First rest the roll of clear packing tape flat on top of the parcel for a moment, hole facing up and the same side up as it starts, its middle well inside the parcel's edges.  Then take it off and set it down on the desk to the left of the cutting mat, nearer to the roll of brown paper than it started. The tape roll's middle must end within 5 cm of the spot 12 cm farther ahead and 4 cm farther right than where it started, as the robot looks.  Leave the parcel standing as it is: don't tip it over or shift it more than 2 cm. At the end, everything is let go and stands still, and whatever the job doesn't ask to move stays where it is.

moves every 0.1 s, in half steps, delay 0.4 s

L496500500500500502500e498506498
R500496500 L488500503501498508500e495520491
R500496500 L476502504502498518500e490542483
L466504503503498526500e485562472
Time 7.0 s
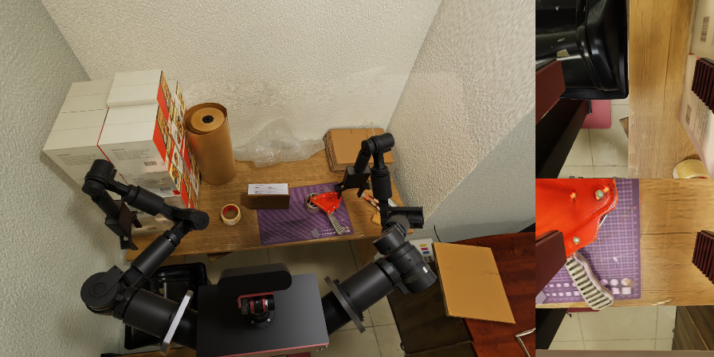C556 R588795418501600500600499507087e617762374 L363769359497600498490502600087e417739366

L464504502505500533500e480576462
L466506503504506537500e475586449
L472508501502510536500e474588441
L482510500501514534500e473586433
L496514500499518532500e473580425
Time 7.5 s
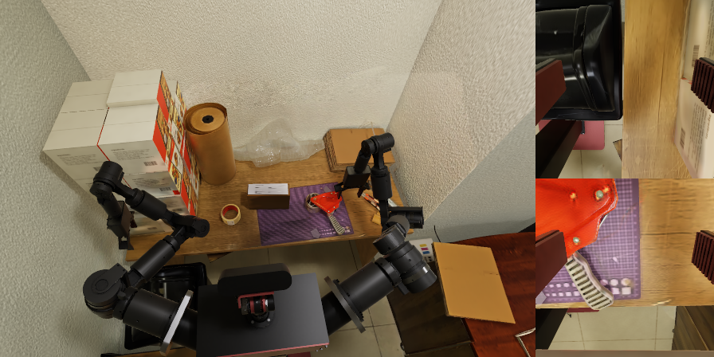C556 R588795418501600500600499507087e617762374 L355770360478598500488497599087e413749361

L508520497495522528500e476572421
L519524494494524521500e478562423
L525526490494522518500e481552426
L525526489495520514500e487540434
L523522488495516508500e491528451
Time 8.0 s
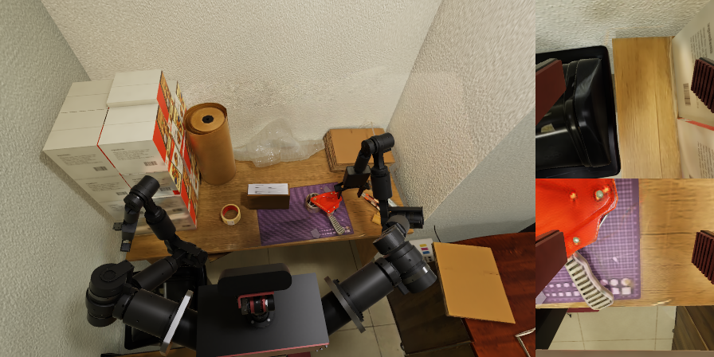C556 R588795418501600500600499507087e617762374 L351773361451587506502494600087e407769345

L517514492496510504500e495516471
L508506497e499506490
hold
hold
hold
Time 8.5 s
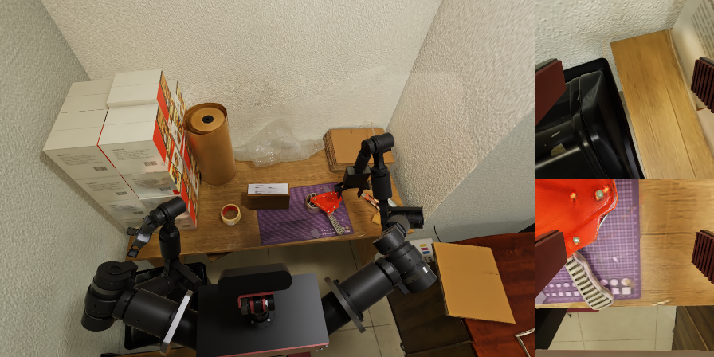C556 R588795418501600500600499507087e617762374 L356779359444582510518500598087e403779331

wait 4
L504500504502502502500e499502494
L512504517503510506500e492510481
L527512529503520508500e484518464
L547524533503530508500e477524447
L569540529501536508500e472526435
L587556515496540504500e473524429
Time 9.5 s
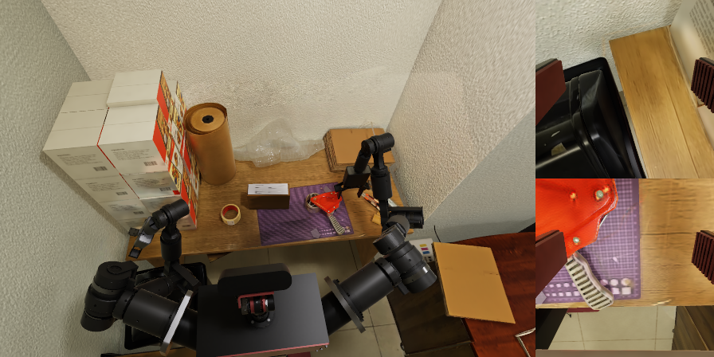C556 R588795418501600500600499507087e617762374 L358779360443581513520498598087e402781327

L597566494492540501500e475520427
L595568477488536499500e481516434
L580560468488528497500e485510446
L549540475492516497500e492506465
L517516488496508500500e497502486
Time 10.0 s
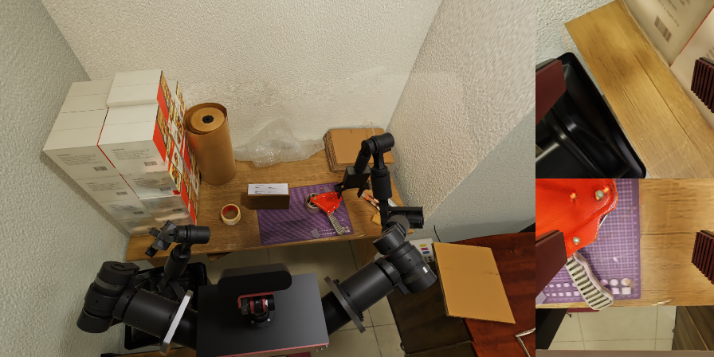C556 R588795418501600500600499507087e617762374 L377790366446579531548499588087e397786314

L504504496
hold
hold
hold
L505500507e501498506
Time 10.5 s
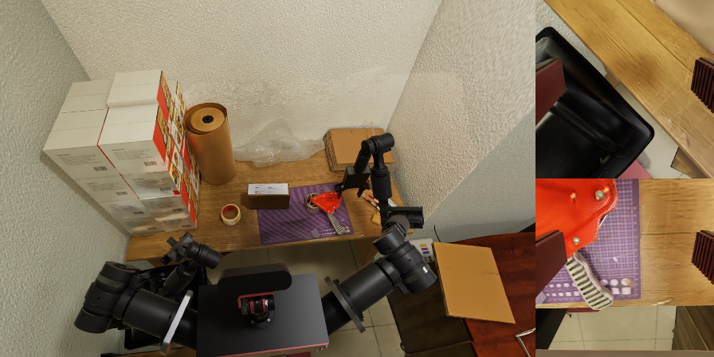C556 R588795418501600500600499507087e617762374 L388799361452581533560503580087e395788305

L518500520500504500500e502498516
L534500540502510500500e503494530
L552500558504514498500e502492542
L567500569506518499500e502488555
L577500576504520498500e506482563
L582502579502520500500e507478571
L589502577502518498500e508472575
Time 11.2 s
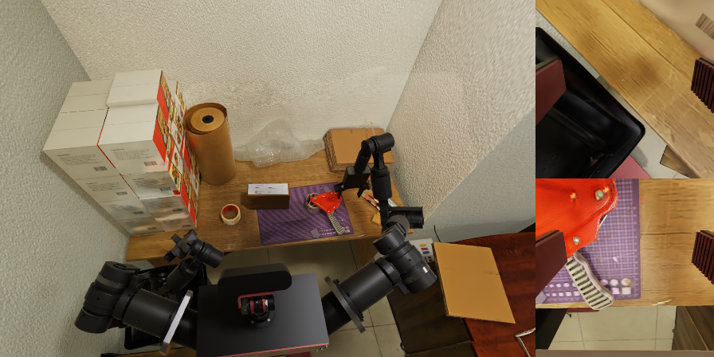C556 R588795418501600500600499507087e617762374 L395799368455582536564501577087e395787310

L587504571500518498500e508466577
L582506565498514498500e508462577
L575506558496510498500e510458575
L565506549494508499500e511454571
L556506542494504499500e509454565
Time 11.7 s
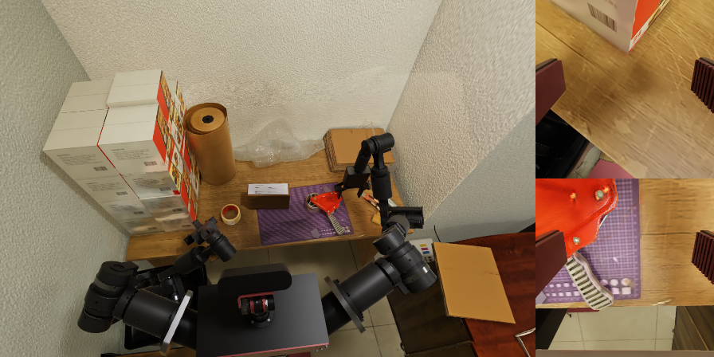C556 R588795418501600500600499507087e617762374 L417801387464582545576498565087e397781327

L545504535494502497500e508456557
L535502528494500497500e507460547
L526500521494498497500e506464539
L519498514494498497500e505472529
L509498509e504482517
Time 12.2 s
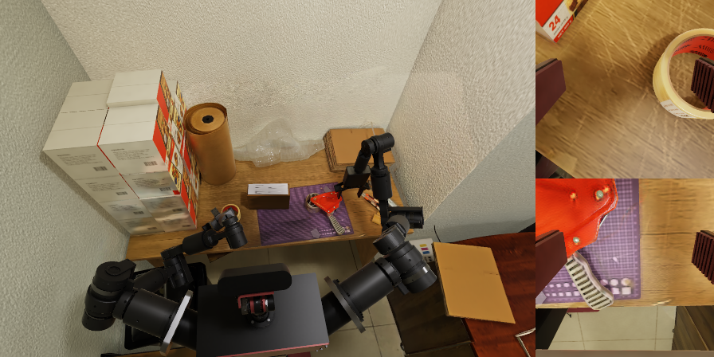C556 R588795418501600500600499507087e617762374 L434803399468585542579499561087e399771343

L504498504e501492506
hold
hold
hold
hold
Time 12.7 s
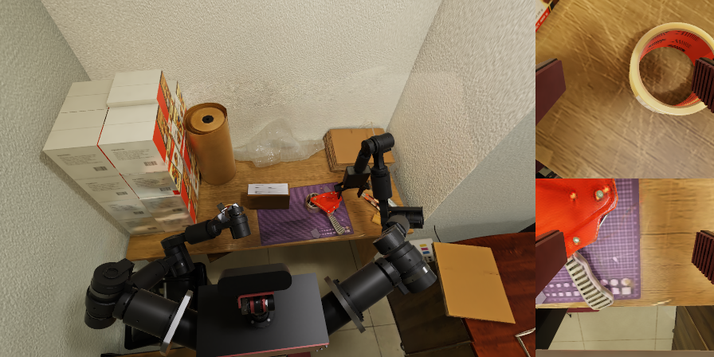C556 R588795418501600500600499507087e617762374 L438804401469587539578500562087e400765350

L499510506500498500481
L501522512500498500481
L499520512500500500486
L499518512500500500485e482490514
L499522514500500500486e482486518
L497516512500500502488
L497520506500500502492
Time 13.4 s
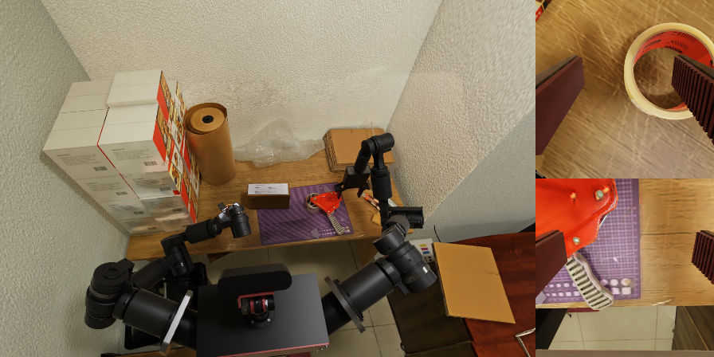C556 R588795418501600500600499507087e617762374 L438806403469587538578500563063e399764351

L500524502500500500493
L500524500500500500494
L498524498e485496507
L498514500e485490513
L498510502500502502495
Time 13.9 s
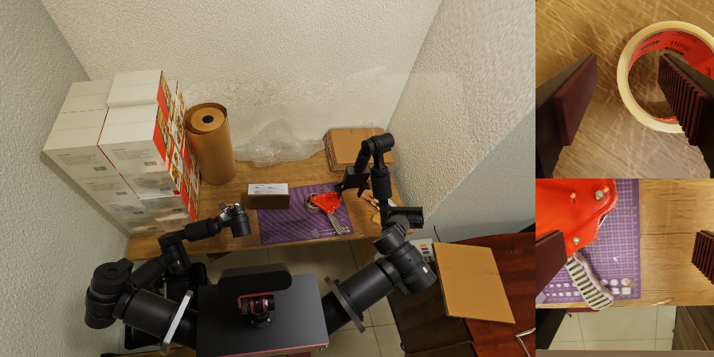C556 R588795418501600500600499507087e617762374 L439812405469587538578500563039e396763353

L500512502502500500495
L500516500
L500516500
L500514500e491492507
L498508500e491490511
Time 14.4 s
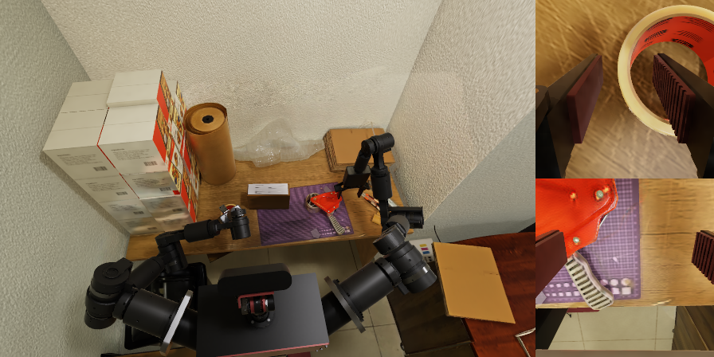C556 R588795418501600500600499507087e617762374 L439816405469587539578500563034e394763353

L498502502500502502466
L500500500500500500466
L500500500500500500478
L500500500500500500487
L500498500500500500487
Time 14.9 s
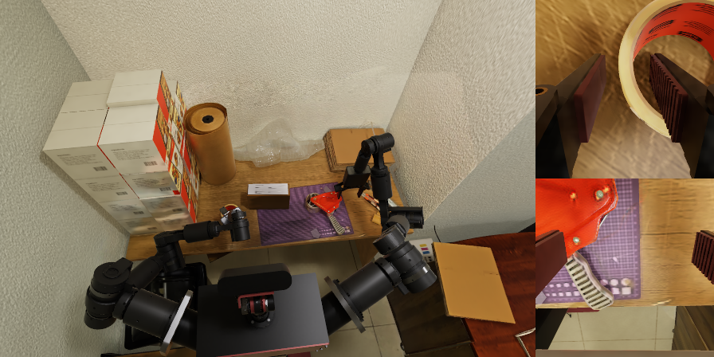C556 R588795418501600500600499507087e617762374 L438819405468587539577500563022e393763353

L500500500500500500487
L500488500
L500476500
L500470500
L502474500
L502486500
L500496500e497492508
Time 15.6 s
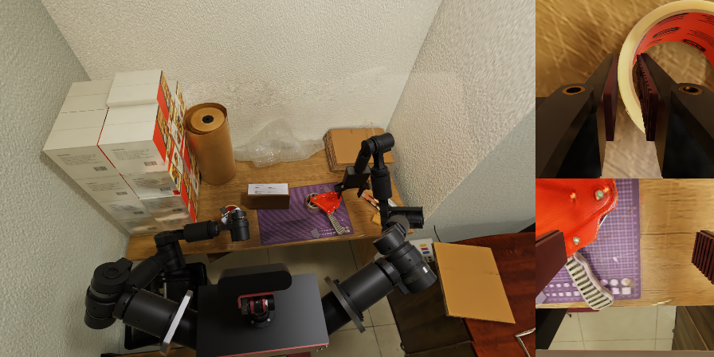C556 R588795418501600500600499507087e617762374 L438817405469587539577500563013e393762354

Le495492508
hold
hold
hold
hold
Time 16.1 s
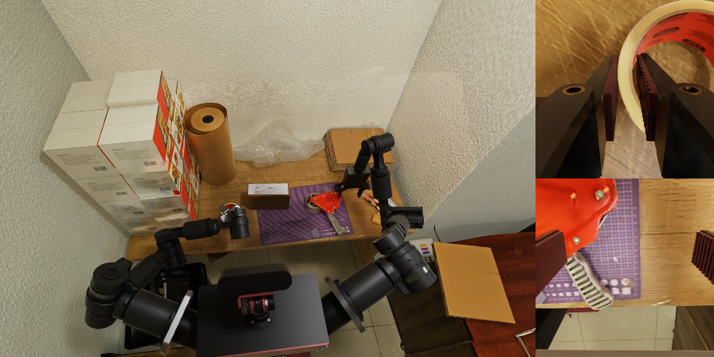C556 R588795418501600500600499507087e617762374 L438814405469587538578500563013e393760356

hold
L501484510498504500490e497490510
L504444537498516500490e491466529
L508396563500528498490e483438551
L509362573502536498490e476418558
L507346571506538499490e474410558
L506358557506534499490e477418546
L505406535504522500490e487446527
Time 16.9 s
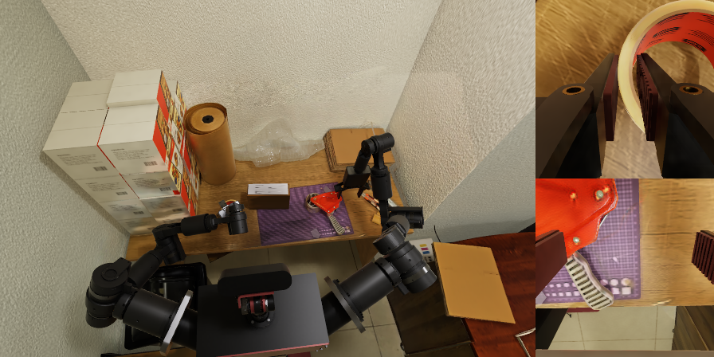C556 R588795418501600500600499507087e617762374 L439806409472587540583501556013e392756360

L501458514504508498490e495476512
L500490502
hold
hold
hold
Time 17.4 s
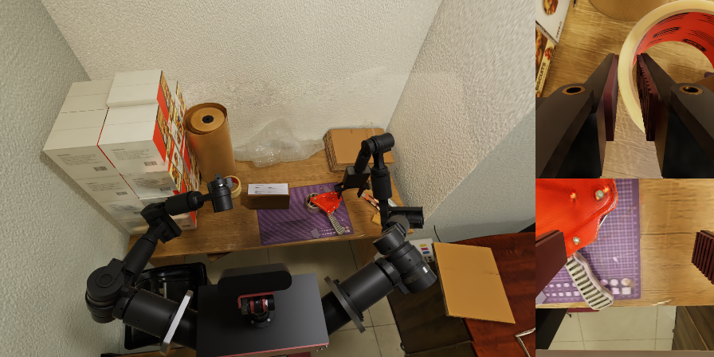C556 R588795418501600500600499507087e617762374 L441775423485586549595499530013e387738371

L514502503498504500490e508498501
L545506511496514500490e524498498
L585510519496526500490e543500496
L616510526496536498490e555500494
L636508526498542498490e563498492
L636506522500542498490e565498489
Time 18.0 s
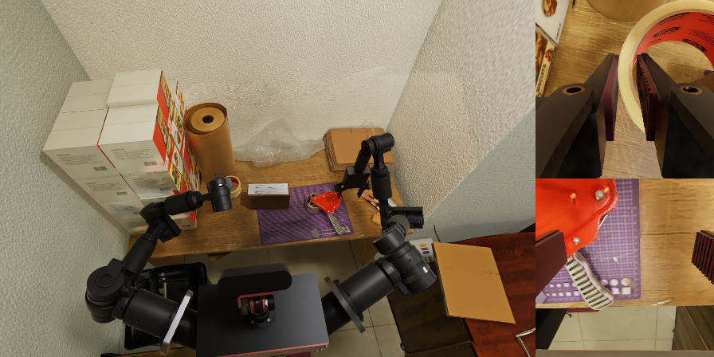C556 R588795418501600500600499507087e617762374 L443776424487586548597500526013e390738370

L625506517500538498490e560498488
L599506512500530498490e547498489
L562502506502518500490e529498493
L526500501502506500490e512500497
L506500499
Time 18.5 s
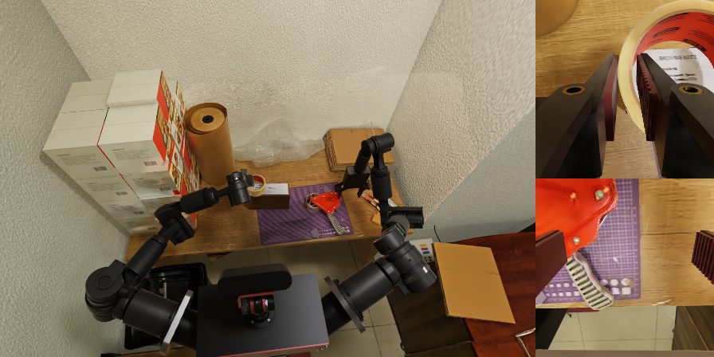C556 R588795418501600500600499507087e617762374 L475779431505587549599500489013e402738369

hold
hold
hold
L500504502
L500508504
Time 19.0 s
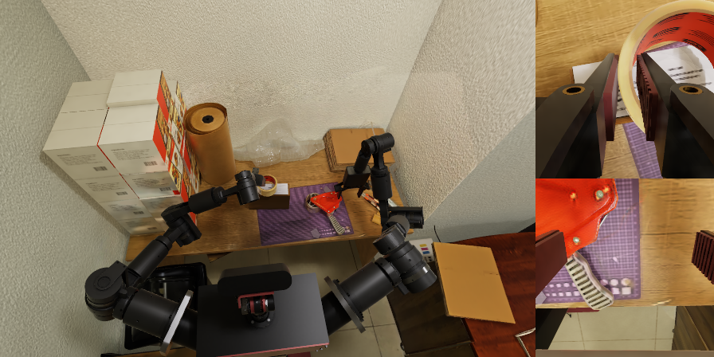C556 R588795418501600500600499507087e617762374 L483779432509587549598500482013e407737368

L500508504
L500508504e487490507
L500508504498502500490e485488509
L498504504
L498504504
L500504502
L500506502
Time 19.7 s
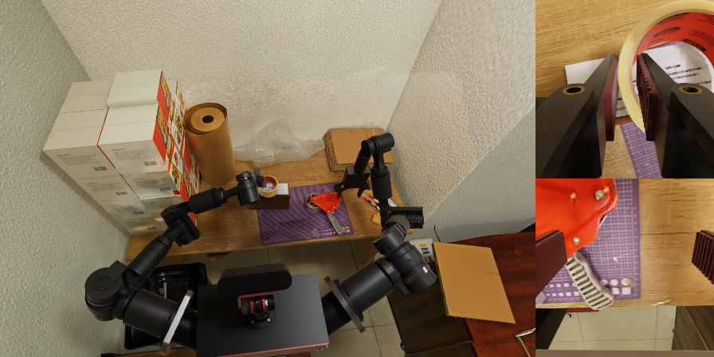C556 R588795418501600500600499507087e617762374 L484781432510587548598500480013e407737368

L500506502e489490507
Le489488507
L496504502
L500502500
L500504500
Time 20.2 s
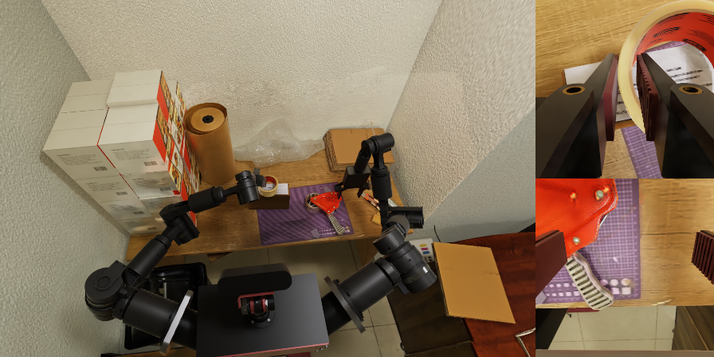C556 R588795418501600500600499507087e617762374 L484782432510587548598499480013e406736369

L500506500
L500506500
L500504500e491492505
L500504500e491490505
hold
L500500502500500500521
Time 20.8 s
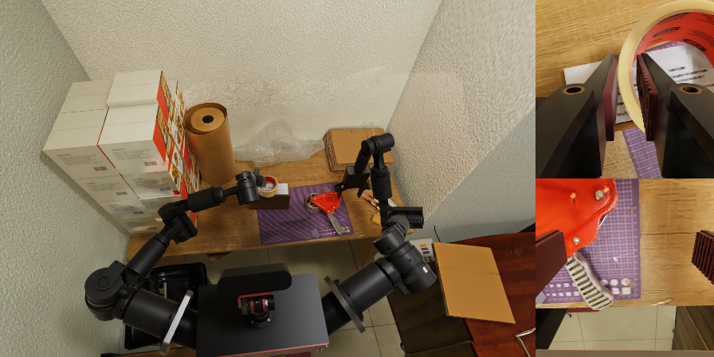C556 R588795418501600500600499507087e617762374 L484783433510587548598500480013e404735369

L500500500500500498521
L500500500500500498519
L500502500500500500505
hold
hold
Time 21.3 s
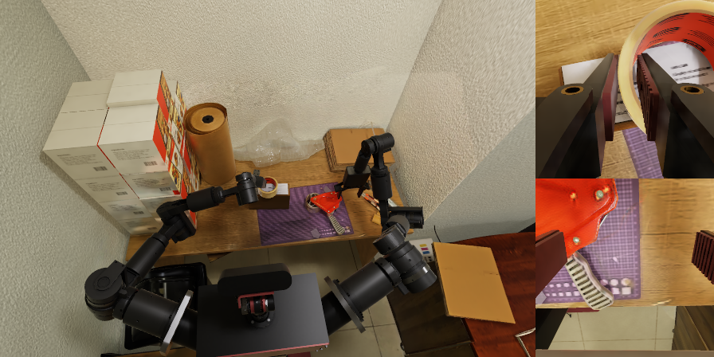C556 R588795418501600500600499507087e617762374 L484784433511587548598499480028e403734370

hold
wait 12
L500500500500498500467
L500500500502498502467
L500488500502500502479
L500476500500500500488
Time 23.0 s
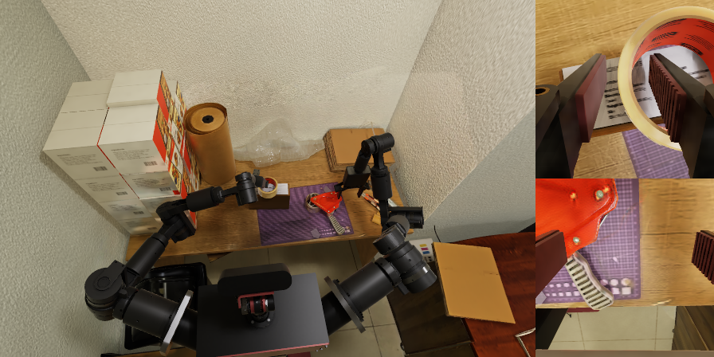C556 R588795418501600500600499507087e617762374 L484784433511587548598499480032e403734370

L500468500500500500488
L500470500500498500488
L500482500
L500494502e496490504
L500500502
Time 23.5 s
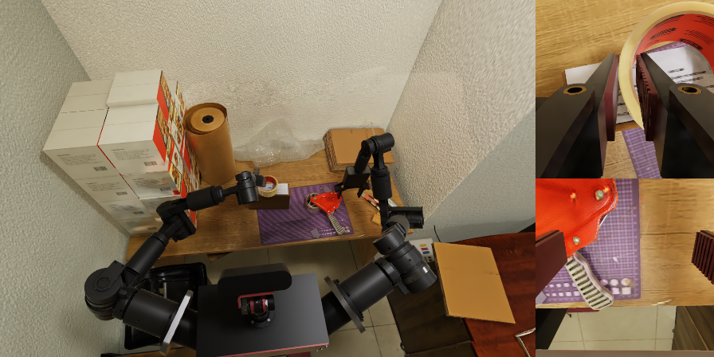C556 R588795418501600500600499507087e617762374 L484780433510587548598499480013e404733370

hold
hold
hold
hold
hold
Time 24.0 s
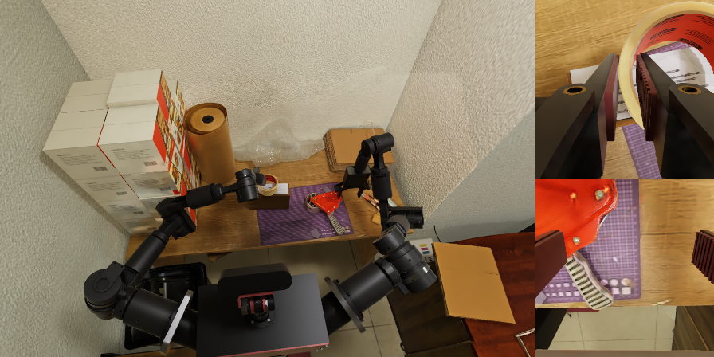C556 R588795418501600500600499507087e617762374 L484779432510587548598500481013e404731371

L494498501e496508500
L475492508502502498490e488528495
L446488519504500498490e477552488
L411490527502494498490e472568479
L380498530500486498490e469578473
L354508527500480498490e465582466
L347518519498478500490e468576463
L366524508496478500490e475558467
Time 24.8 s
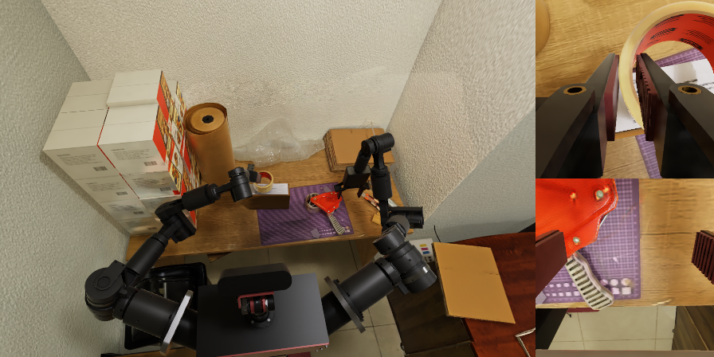C556 R588795418501600500600499507087e617762374 L473775437510585551598500481013e400739368

L409520501496484500490e484538478
L464512498496494500490e493516489
L494504499
hold
hold
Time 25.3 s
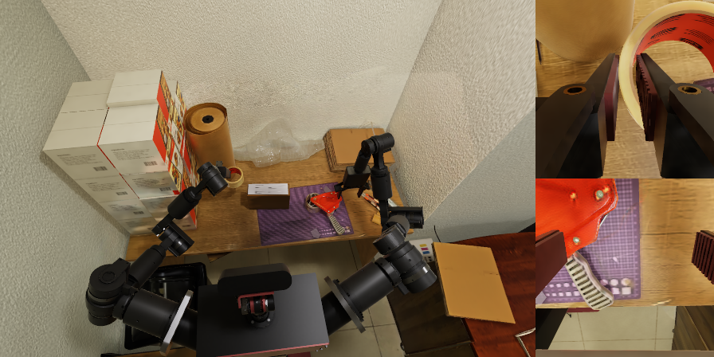C556 R588795418501600500600499507087e617762374 L438779441500586550600500499013e394754362

hold
L504520504e499512492
L507570513e497536472
L510626519e493560449
L507658513e492568437
L504654502e493562435
L500608496e495542453
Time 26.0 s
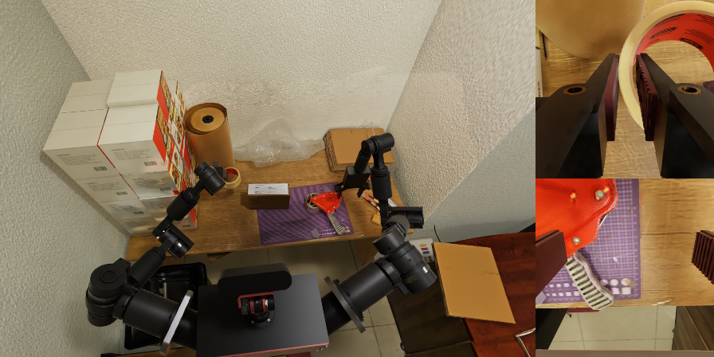C556 R588795418501600500600499507087e617762374 L439784443501586551600500498013e393759358

L498548496e498518480
L500510498
hold
hold
hold
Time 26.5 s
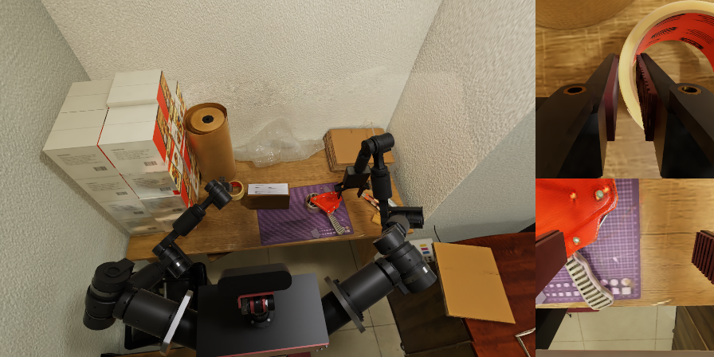C556 R588795418501600500600499507087e617762374 L439814444500587549600500499013e391770347

L500512500
L500524500498502498490
L500518500
L498512498e475494508
L498512500e473492511
L498508500502500502522
L498502502502500500522
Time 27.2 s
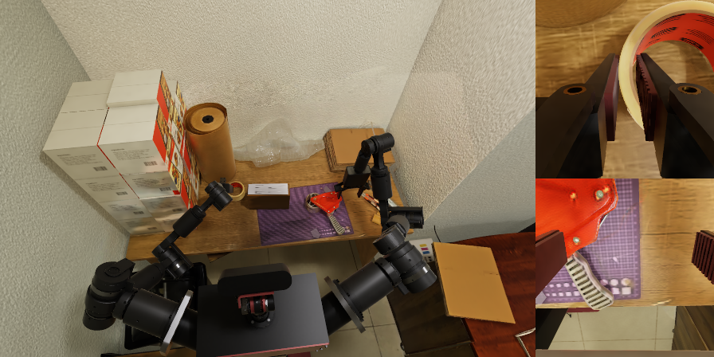C556 R588795418501600500600499507087e617762374 L440817444502587549600499498013e391771346

L500500500500500500520
L500500498498500500505
hold
hold
hold
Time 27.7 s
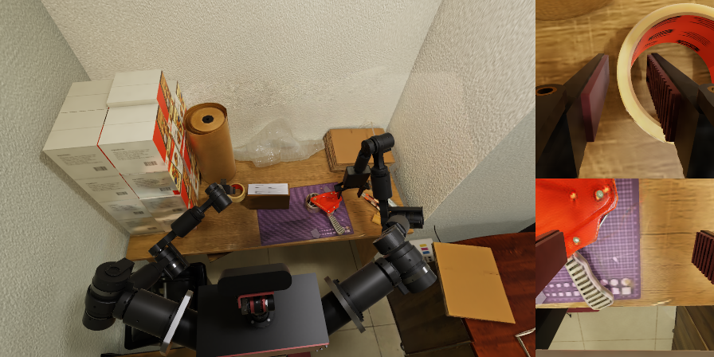C556 R588795418501600500600499507087e617762374 L441817445502587550600499498033e388771347

L500490498500500500509
L500478498500500500509
L500470498500500500507
L500470496e488484519
L500470496e486482521
L498476500
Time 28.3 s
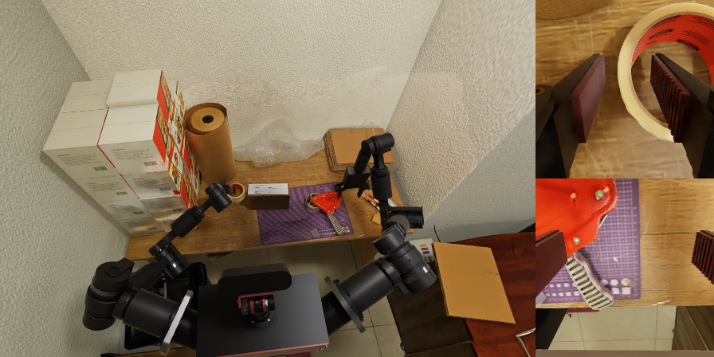C556 R588795418501600500600499507087e617762374 L441816444502587550600499498040e388770348

L500478496500500500524
L501474494500500500524
L499472492500500500517
L501472492
L501472492e490484515
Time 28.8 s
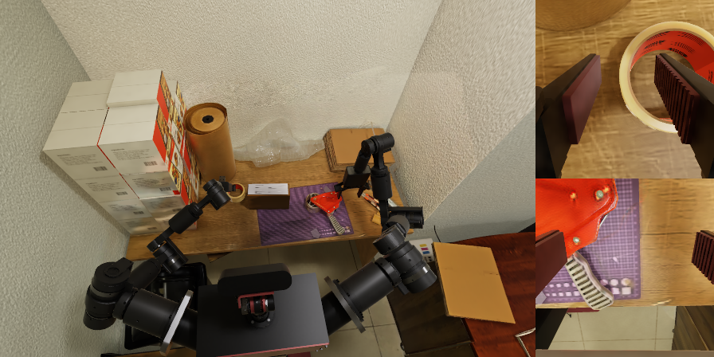C556 R588795418501600500600499507087e617762374 L441809443502587549600499498047e386767351

L501470494e488484517
L496474496
L498486498
hold
hold
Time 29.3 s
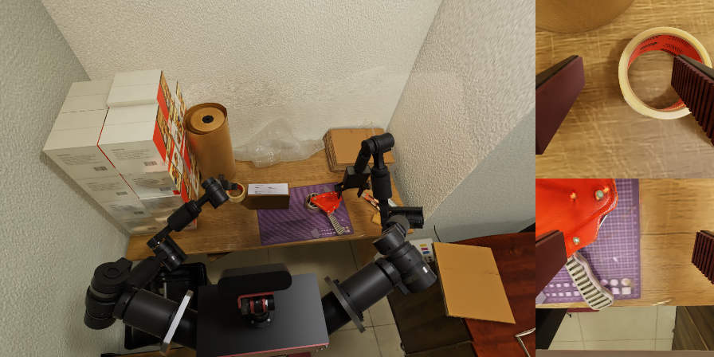C556 R588795418501600500600499507087e617762374 L441802441502587549600499498064e386765353

hold
hold
hold
hold
hold
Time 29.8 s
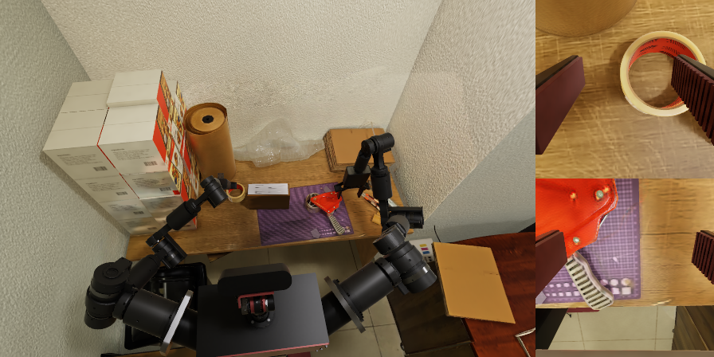C556 R588795418501600500600499507087e617762374 L441800441502587550600499497064e386764354

hold
hold
hold
hold
hold
